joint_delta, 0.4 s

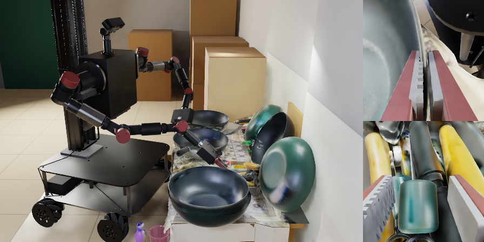R joints 144 -111 -111 -34 -22 45 26, 642 -47 85, 78 5 -62, 18 -97 14, 37. L joints 16 18 30 -105 47 -33 -58, 271 300 80, 1 -68 -73, -91 29 -28, 3. Camera 978 -1620 909, -32 88 -34, 94 34 0

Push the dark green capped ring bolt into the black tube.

R512499496552499464514499 L499497499500500499499497
